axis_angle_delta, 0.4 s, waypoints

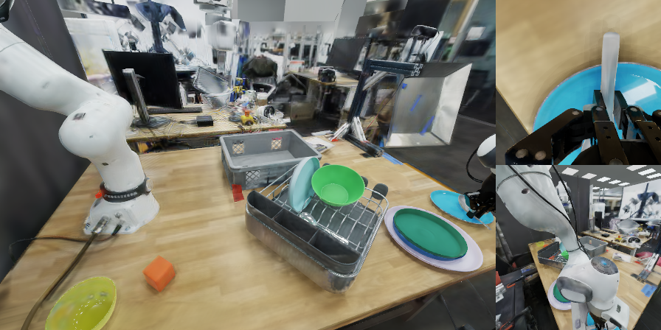R 438 -336 19, 0 0 -100, 45 89 0, 14. Camera 187 577 536, 80 -24 -55, -27 -96 2

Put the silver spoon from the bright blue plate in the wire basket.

position: -0.1 1.5 4.5; rotation: 0.03 -0.08 1.00 1.7; gripper: 0.0
